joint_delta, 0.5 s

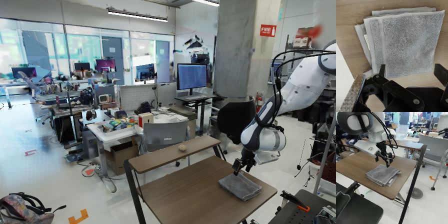R joints -16 35 5 -127 16 172 -20, 569 -102 88, 19 7 -98, 11 99 9, 88. Camera 96 694 676, 79 -54 -28, -56 -83 0

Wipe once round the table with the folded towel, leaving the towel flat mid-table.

R472486505457491469470500
